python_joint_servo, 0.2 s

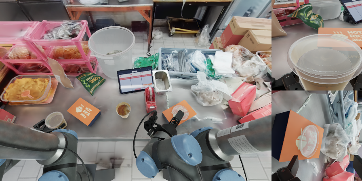R joints 8 -70 -142 -110 55 65, 273 -193 149, 66 -56 -50, 38 -32 86, 88. L joints 11 -95 -150 -87 45 158, 296 456 58, 81 -47 -35, -50 -87 0, 75. Camera 74 6 744, 52 1 -85, -1 -100 -2
right.servo_j([0.133, -1.217, -2.483, -1.919, 0.952, 1.130])
right.gripper.move(0.088)
left.servo_j([0.195, -1.652, -2.609, -1.511, 0.782, 2.749])
left.gripper.move(0.075)

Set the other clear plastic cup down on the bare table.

left.servo_j([0.194, -1.676, -2.612, -1.485, 0.782, 2.749])
